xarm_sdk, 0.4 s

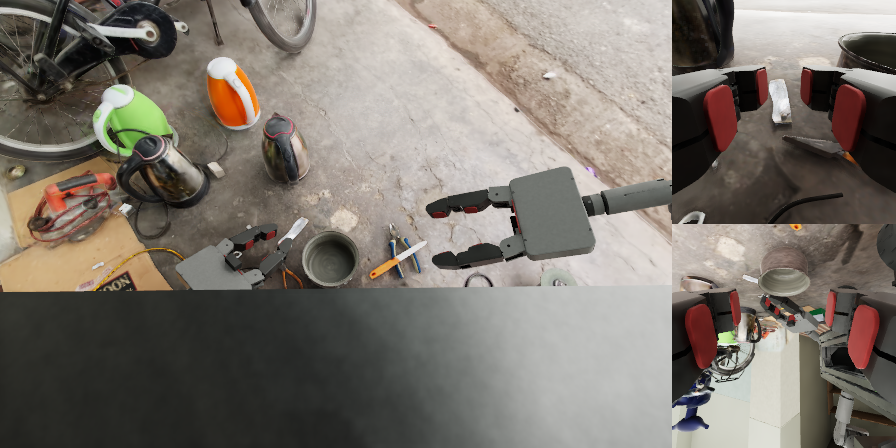R 425 -247 253, 1 85 -53, -100 2 1, 106. L 501 162 63, 67 -66 -34, -71 -70 -4, 50. Base. Camera 139 1 963, 41 -1 -91, -1 -100 0
right.set_servo_cartesian([425.1, -246.6, 253.0, 179.2, 58.0, -91.6])
right.set_gripper_position(850)
left.set_servo_cartesian([500.5, 162.0, 63.1, -172.6, -70.0, -52.6])
left.set_gripper_position(402)
base.move(0.0, 0.0, 0.0)

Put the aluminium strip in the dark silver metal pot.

right.set_servo_cartesian([425.3, -246.7, 253.1, 179.2, 58.0, -91.6])
left.set_servo_cartesian([499.8, 161.6, 57.2, -172.6, -70.0, -52.6])
left.set_gripper_position(534)
